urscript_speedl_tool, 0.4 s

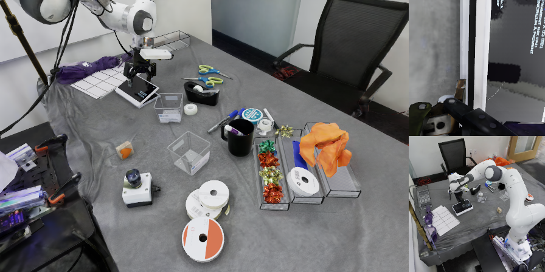R -320 576 962, -24 93 -26, -65 -36 -67, 89. Camera 612, -3 68 73, 100 5 0

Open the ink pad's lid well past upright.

speedl(in_tool([-0.002, -0.001, 0.001, 0.00, 0.00, 0.00]), a=5)
rq_move(2)
